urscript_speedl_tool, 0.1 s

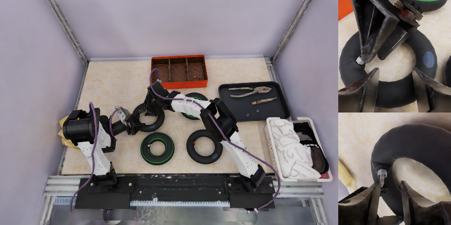R -166 930 521, -60 74 31, 74 66 -12, 31. L -181 926 469, 82 13 56, 57 -4 -82, 50. Camera 979, -3 88 48, 100 4 0

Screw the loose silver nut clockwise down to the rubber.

speedl(in_tool([0.046, 0.129, -0.227, -0.31, -0.24, -0.35]), a=5) # right
rq_move(161) # right
speedl(in_tool([0.146, 0.076, -0.032, 0.11, -0.47, -0.53]), a=5) # left
rq_move(105) # left
